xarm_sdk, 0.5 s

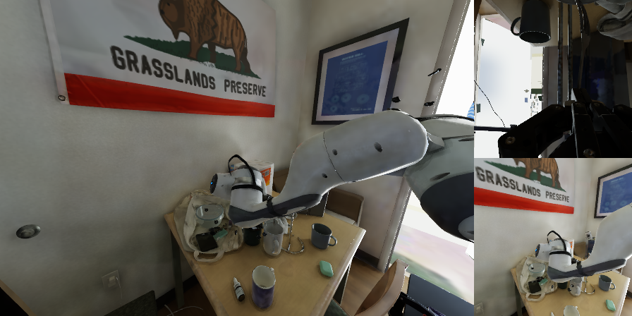R 614 48 252, -16 -89 -43, 98 -18 0, 4. Camera 259 574 591, 77 -60 -22, -61 -79 2
arm.set_servo_cartesian([613.9, 48.4, 251.7, -179.5, 64.5, 80.1])
arm.set_gripper_position(35)

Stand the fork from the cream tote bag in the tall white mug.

arm.set_servo_cartesian([619.9, 52.5, 252.8, -179.5, 64.3, 80.3])
arm.set_gripper_position(0)
